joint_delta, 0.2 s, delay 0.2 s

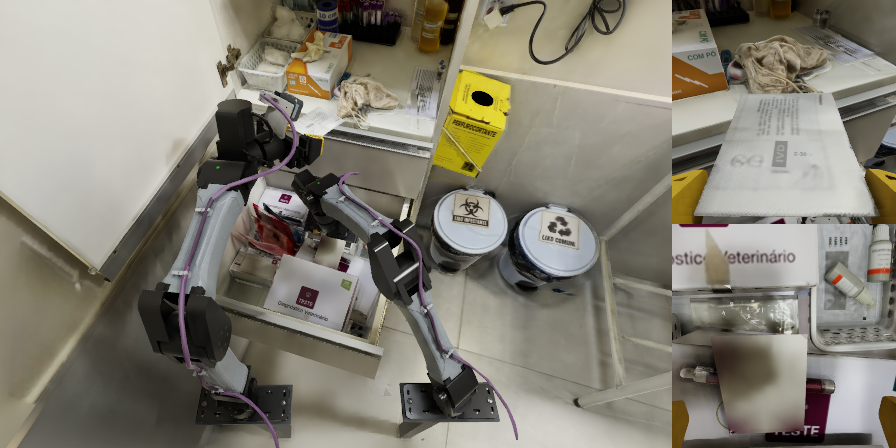R joints 36 138 122 -69 15 53, 422 21 -258, 22 -15 -96, -32 -94 7, 92. L joints -7 94 97 -21 32 10, 469 81 68, 73 -62 -28, -65 -76 0, 76. Camera -128 9 590, 56 1 -83, -1 -100 -2

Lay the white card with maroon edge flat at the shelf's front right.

R500531510508464512501 L500500500500500500497
